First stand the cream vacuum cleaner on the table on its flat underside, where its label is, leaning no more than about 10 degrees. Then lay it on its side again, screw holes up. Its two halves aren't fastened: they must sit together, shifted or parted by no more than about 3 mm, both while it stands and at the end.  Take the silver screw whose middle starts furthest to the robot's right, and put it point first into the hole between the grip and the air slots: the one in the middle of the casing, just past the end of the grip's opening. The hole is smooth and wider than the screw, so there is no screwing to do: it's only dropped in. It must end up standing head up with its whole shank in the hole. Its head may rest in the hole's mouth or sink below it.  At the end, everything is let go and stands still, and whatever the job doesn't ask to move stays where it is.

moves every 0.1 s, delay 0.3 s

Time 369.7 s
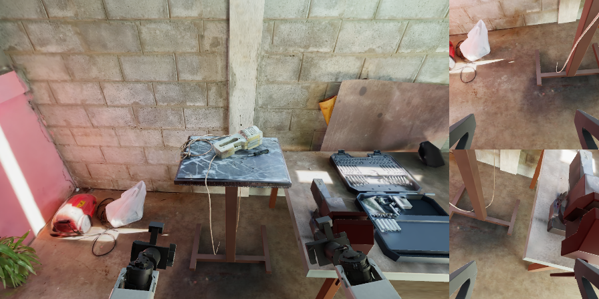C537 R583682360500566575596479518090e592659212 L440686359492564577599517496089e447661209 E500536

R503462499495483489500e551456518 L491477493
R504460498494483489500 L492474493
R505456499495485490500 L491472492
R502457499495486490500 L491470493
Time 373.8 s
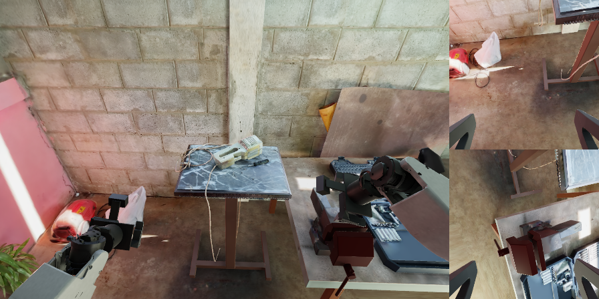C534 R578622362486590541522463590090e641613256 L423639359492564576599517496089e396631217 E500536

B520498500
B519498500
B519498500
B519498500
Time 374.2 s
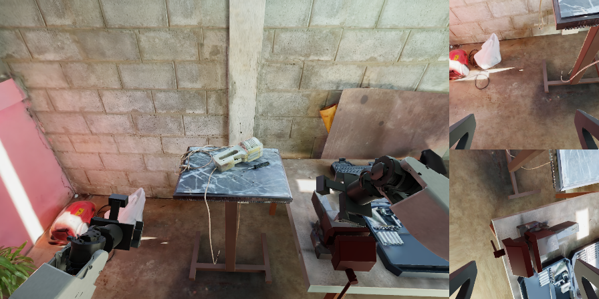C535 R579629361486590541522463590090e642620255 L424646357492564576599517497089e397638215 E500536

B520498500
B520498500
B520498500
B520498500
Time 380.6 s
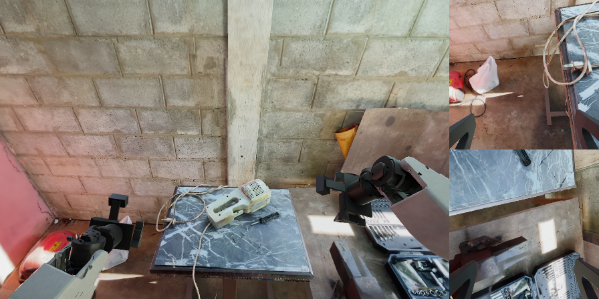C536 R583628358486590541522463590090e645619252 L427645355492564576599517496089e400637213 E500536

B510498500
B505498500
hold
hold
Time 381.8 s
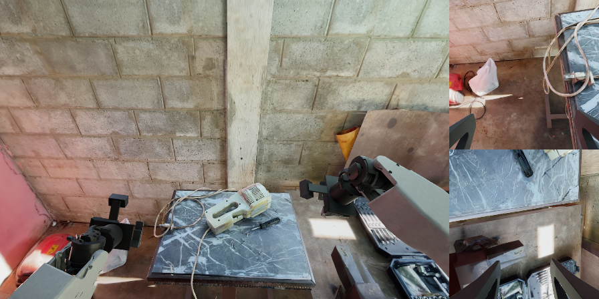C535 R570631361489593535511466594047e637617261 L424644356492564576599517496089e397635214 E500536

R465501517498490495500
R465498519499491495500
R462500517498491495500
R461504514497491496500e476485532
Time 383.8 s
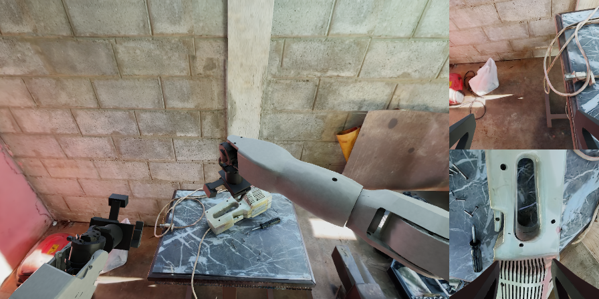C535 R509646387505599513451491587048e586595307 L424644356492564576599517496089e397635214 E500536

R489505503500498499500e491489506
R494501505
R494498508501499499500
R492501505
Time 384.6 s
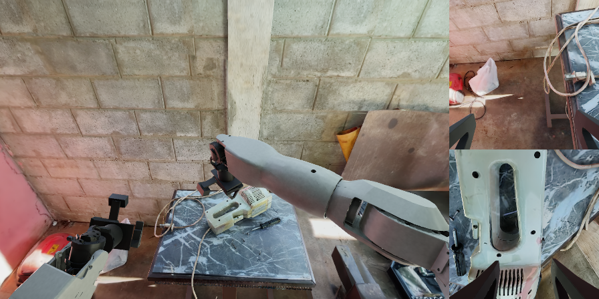C535 R503649392508599512447494584048e577591310 L424644356492564576599517496089e397635214 E500536

hold
R501497503
R501499501
hold
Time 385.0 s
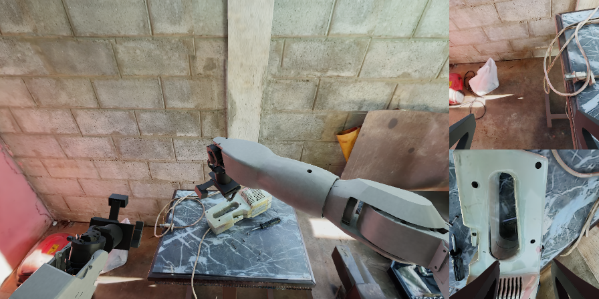C535 R502651391508599512446494584048e576590311 L424644356492564576599517496089e397635214 E500536

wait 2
R499515502
R498529504500499500500
R499525502
R499526497
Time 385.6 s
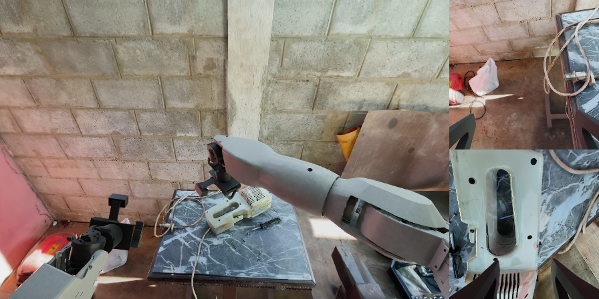C535 R502650392508599513446493584048e576590311 L424644356492564576599517496089e397635214 E500536

R499523500
R499522503
R500515501
R499513500
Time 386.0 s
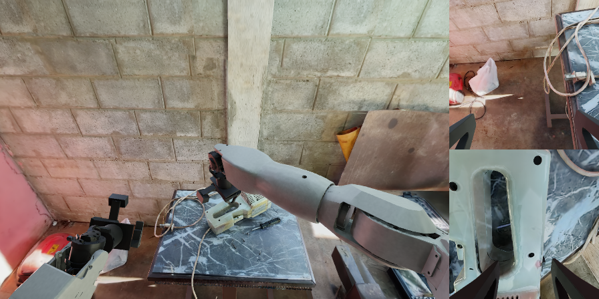C535 R502659393508599513446494584048e573593310 L424644356492564576599517496089e397635214 E500536

R500514500
R500514500
R500513499
R500512499
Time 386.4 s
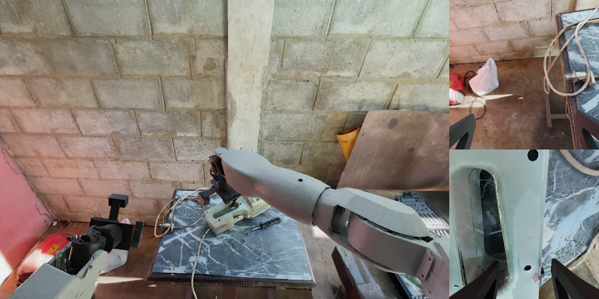C535 R502663395508599513446493584048e571595309 L424644356492564576599517496089e397635214 E500536

R499510500
R499510500
R499510500
R499507499
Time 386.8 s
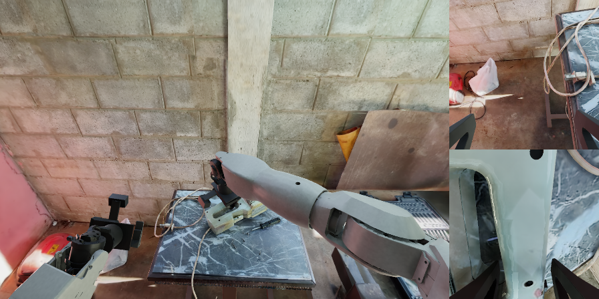C535 R503667395508599513446493584048e570596308 L424644356492564576599517496089e397635214 E500536

R499505498
R500503499
R500503499
R500503500
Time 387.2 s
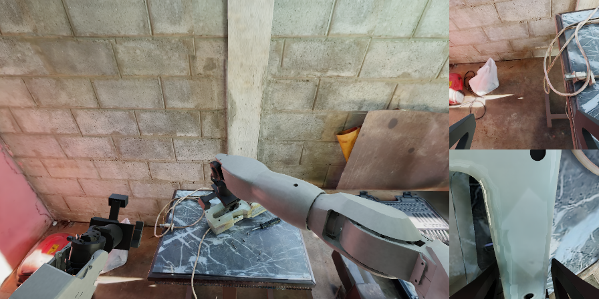C535 R503669395508599513446493584048e569597308 L424644356492564576599517496089e397635214 E500536

R500503500
R500502499
R499502499
R500502500
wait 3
R499501500500500500460
R500501500500500500460
R500501500500500500467
R500501500500500500469
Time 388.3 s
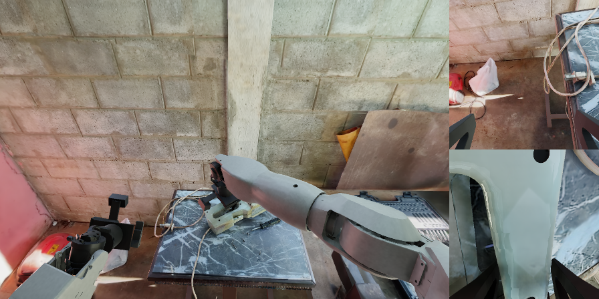C535 R503670395508599513446493584041e569597308 L424644356492564576599517496089e397635214 E500536

R500501500500500500469
R500501500500500500469
hold
hold
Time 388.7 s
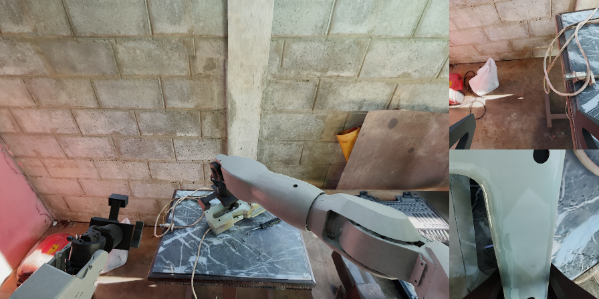C535 R503670395508599513446493584033e569598308 L424644356492564576599517496089e397635214 E500536

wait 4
R500496500504500503490
R499491501509499505490
R499488500511499507490
R502487500511499507490
R502485501514499508490
R501483503516499509490
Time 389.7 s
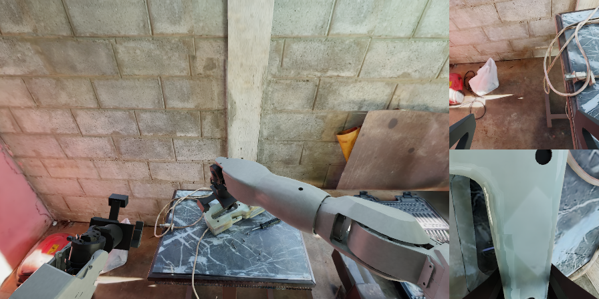C535 R501669394504598520445485582033e574599307 L424644356492564576599517496089e397635214 E500536

R501482504517499510490
R502481505517499511490
R503482504518499511490
R503483504520499511490
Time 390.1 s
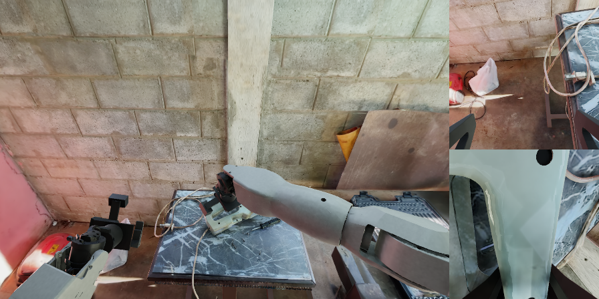C535 R501665393493593537447465577033e587602303 L424644356492564576599517496089e397635214 E500536

R503483504520499511490
R504484503520499511490
R505485503520499511490
R505487503520499510490
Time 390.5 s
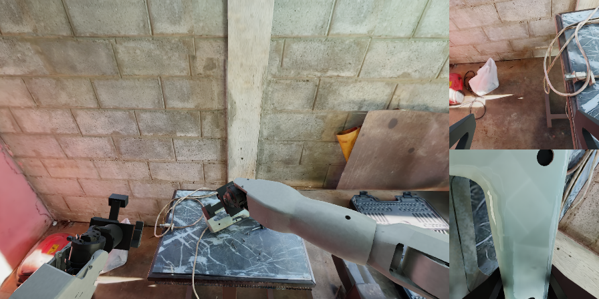C535 R501661393479580557452441565033e599608297 L424644356492564576599517496089e397635214 E500536

R505489502520499511490
R506489502520500511490
R506491501519500511490
R506492501518500510490
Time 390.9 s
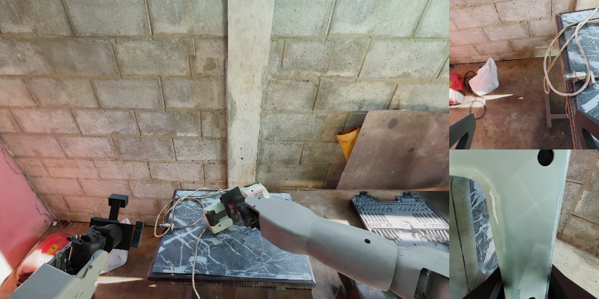C535 R501658392466556575463418544033e607616287 L424644356492564576599517496089e397635214 E500536

R506494500518499509490
R505495500517499509490
R506497500516500509490
R506499500515500509490
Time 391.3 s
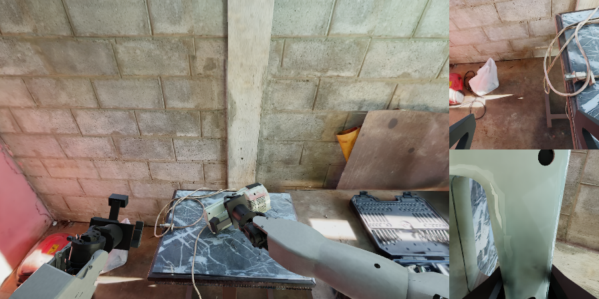C535 R502656390459535584474407526033e610622280 L424644356492564576599517496089e397635214 E500536

R506500500514500508490
R505501501513500507490
R503503502508501504490
R502505502504501502490
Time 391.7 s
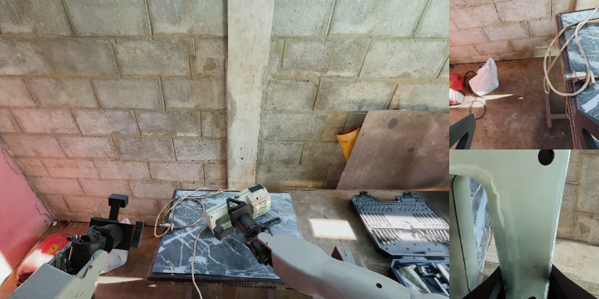C535 R504657389455511588486401505033e610628273 L424644356492564576599517496089e397635214 E500536

R501504503
R502504503
R502503502
R502503502
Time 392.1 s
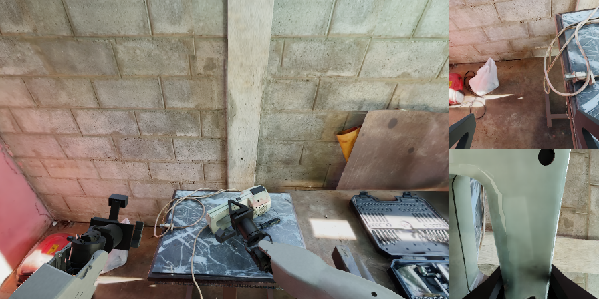C535 R504657389455499589491401494033e608631270 L424644356492564576599517496089e397635214 E500536

R502503503
R502503502
R502503501
R502503501
R502503501
R502503501
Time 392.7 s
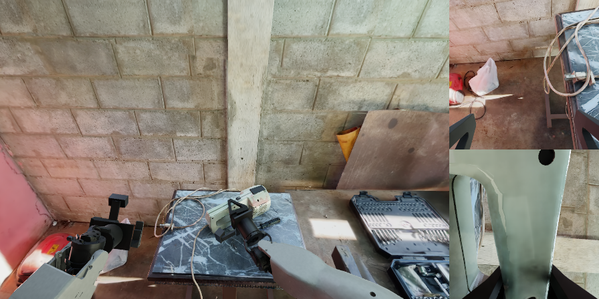C535 R504657389455498589492401494033e607632270 L424644356492564576599517496089e397635214 E500536

R502502501500500500517
R502501501500500500517
R501501501500500500515
hold
R499499499
hold
R499499499
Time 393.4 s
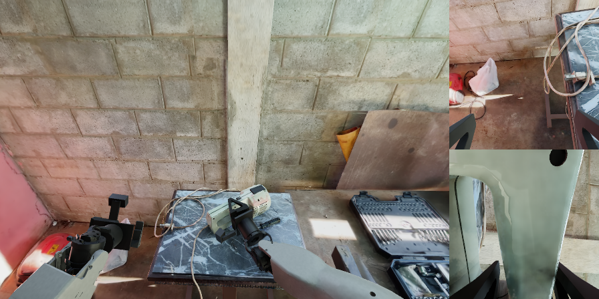C535 R505658389454499589491401494048e607632270 L424644356492564576599517496089e397635214 E500536

R498499499
R498499499
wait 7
R500501500500500500460
R500501500500500500460
R500503500499500499467
R500502500499500499469
R500502500499500500469
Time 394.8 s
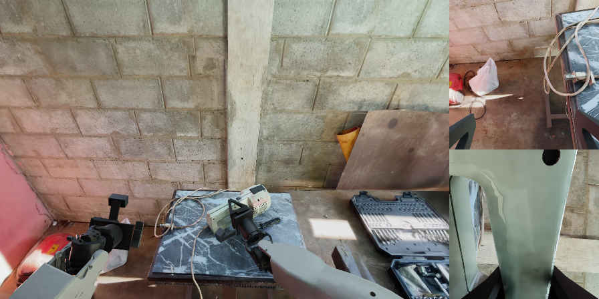C535 R505657389455498589491401493033e607632270 L424644356492564576599517496089e397635214 E500536

R500502500500500500469
R500502499
hold
hold
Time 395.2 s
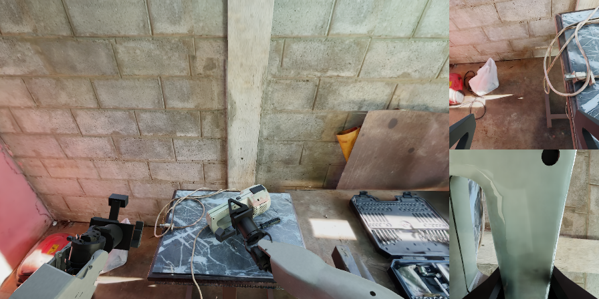C535 R504657389455499589491401494033e607631270 L424644356492564576599517496089e397635214 E500536

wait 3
R499496501496501498490
R498491503492501495490
R496489504489501492490
R498488505489501492490
R498489506489502492490
R497489507488502491490
R497490507487502490490
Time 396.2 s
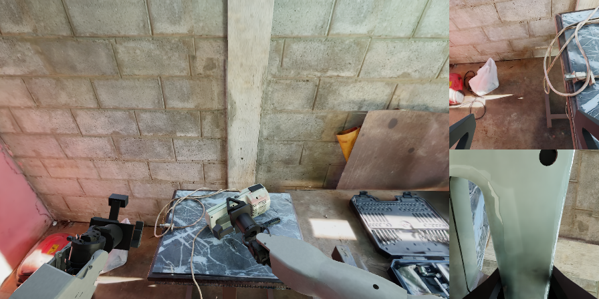C535 R503657390457515589482402508033e609628274 L424644356492564576599517496089e397635214 E500536

R497491508487502490490
R497493508488502490490
R497494508487503490490
R496494508487503490490
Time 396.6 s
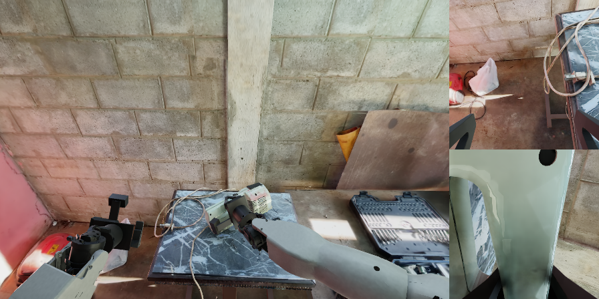C535 R503657391463540584469409529033e609621281 L424644356492564576599517496089e397635214 E500536

R494494509487502490490
R494495509487502491490
R494496508487502490490
R494498507488501490490
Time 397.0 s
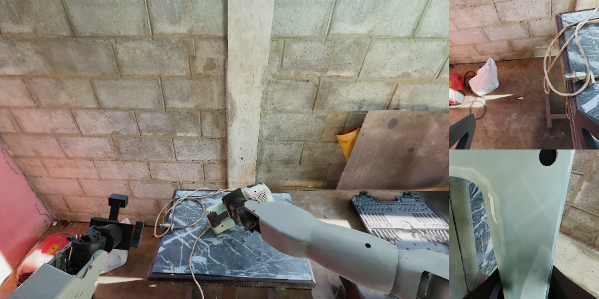C535 R504659392475563574458424550033e605614290 L424644356492564576599517496089e397635214 E500536

R493499507487501490490
R494500507487501490490
R494500507487502490490
R494501506488502491490
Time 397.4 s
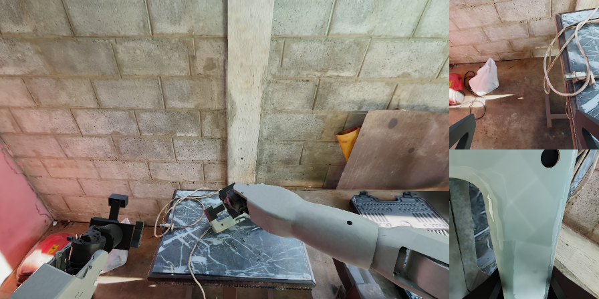C535 R504662393488580558451444567033e598607298 L424644356492564576599517496089e397635214 E500536

R494502506489501491490
R494503505490501492490
R495504504489501492490
R495504503490501493490
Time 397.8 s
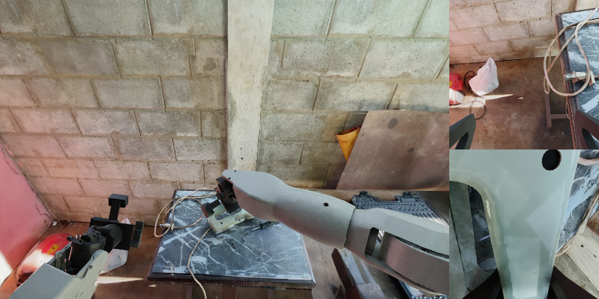C535 R504666394501591540447466578033e586602304 L424644356492564576599517496089e397635214 E500536

R495503501491501494490
R496502501494501495490
R497503500495501496490
R498504500496501497490
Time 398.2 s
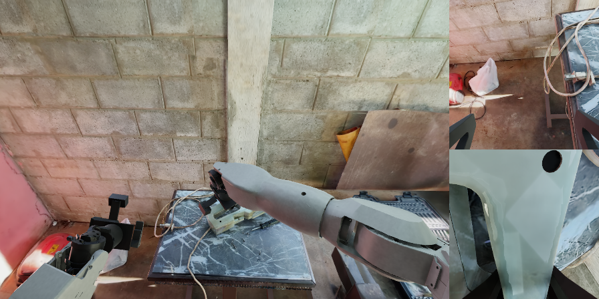C535 R504669395513596525446486583033e574598307 L424644356492564576599517496089e397635214 E500536

R498505499496500497490
R497506499496500497490
R498505499497500498490
R498503499
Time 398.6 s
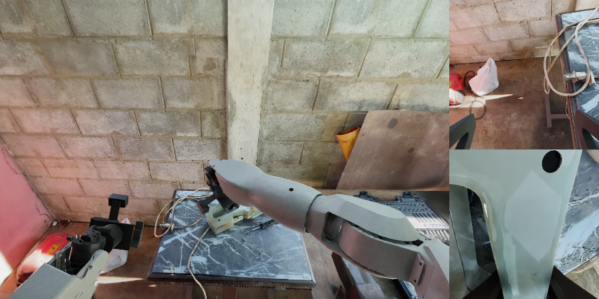C535 R503670395517597520446492584033e568597308 L424644356492564576599517496089e397635214 E500536

R499503499
R499503499
R499503498
R499503498
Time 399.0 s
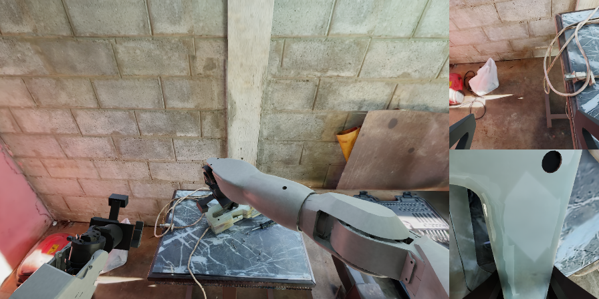C535 R503670396519597517446496584033e564597308 L424644356492564576599517496089e397635214 E500536

R499503499
R500503499
R499502499
R499502499
R499502499
R499502499
R499502499
R499502499
R499502499
R499502499
R499502499500500500515
R499502499500500500515
R500502499500500500514
R501499502
R503497504
R502497504
R502498503
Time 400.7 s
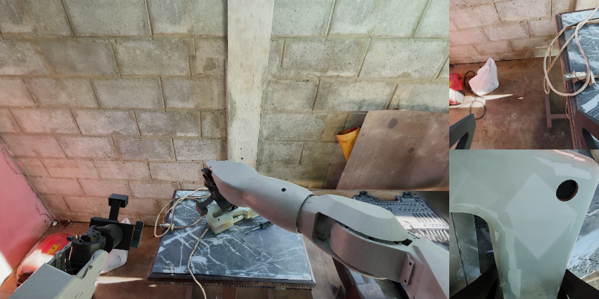C535 R502672394519597515446497584046e564597308 L424644356492564576599517496089e397635214 E500536

hold
hold
hold
hold
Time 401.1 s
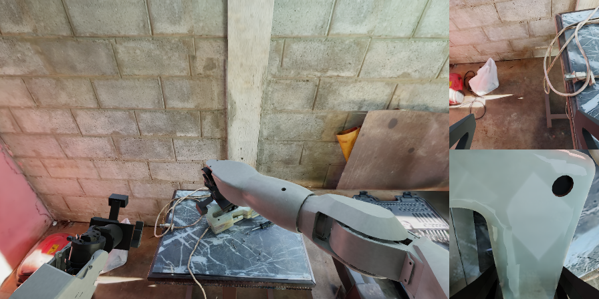C535 R502671395519597516446497584046e564597308 L424644356492564576599517496089e397635214 E500536

R495479496
R491457493
R493449484500496501500
R502454478500493502500
R515479470499492501500
R522501467498491500500
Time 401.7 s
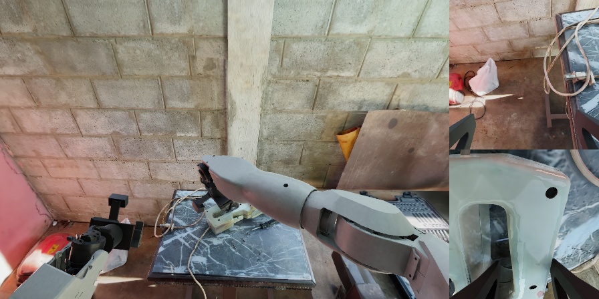C535 R499662391519597515445498583046e568594309 L424644356492564576599517496089e397635214 E500536

R523510464497491500500e545497496
R516509476498494500500e529493499
R514502479499494500500
R514496479500492501500
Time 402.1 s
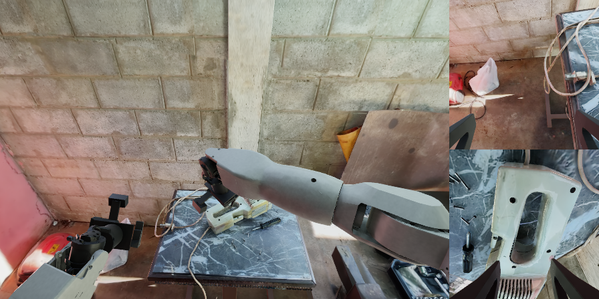C535 R502652380515597517435497576046e582590310 L424644356492564576599517496089e397635214 E500536

R513500466499489501500
R513505478499494500500
R515510477498495500500
R515511472498492501500
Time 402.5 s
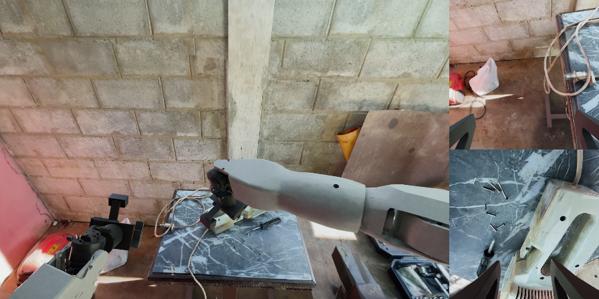C535 R507652368512598517425497566046e595589308 L424644356492564576599517496089e397635214 E500536

R514510463498489501500e530501489
R514510476498494500500e520500493
R514509479498495500500
R513508475499492501500
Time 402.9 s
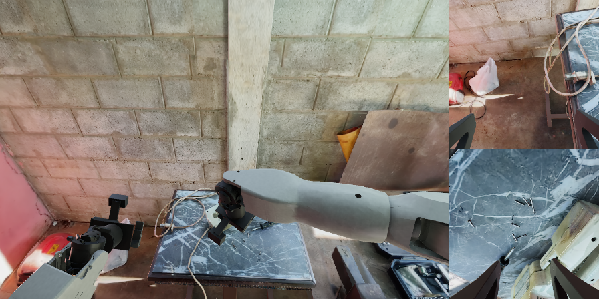C535 R511654359510598517420498560046e603589305 L424644356492564576599517496089e397635214 E500536

R514510465498489501500
R518517469498491500500
R517520476498494500500e520516483
R513518482498495500500e515517484
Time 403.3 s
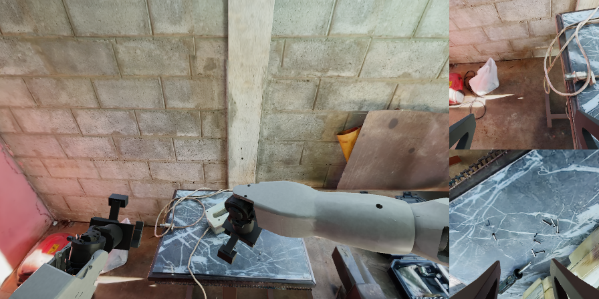C535 R515657349507598516414498551046e611590302 L424644356492564576599517496089e397635214 E500536

R510516483498496501500
R506511488499497500500
R506509498
R504508503e502510494
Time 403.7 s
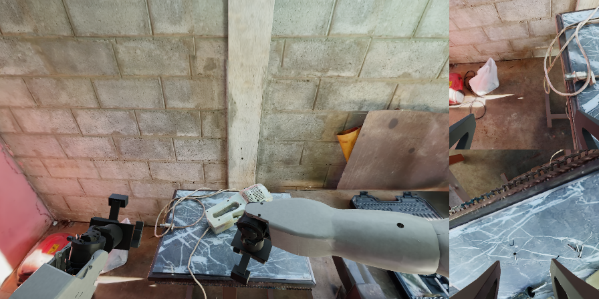C535 R520663340506599515410499543046e618593297 L424644356492564576599517496089e397635214 E500536

R504509504499499500500e501512493
R505511501
R507512500
R506510502
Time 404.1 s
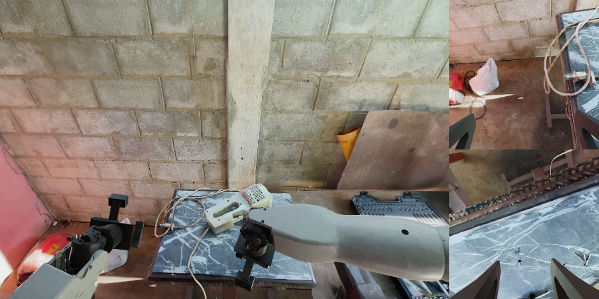C535 R521665340505599515408498540046e619595295 L424644356492564576599517496089e397635214 E500536

R505509503500499500500
R504507501
R503505499
R501503499
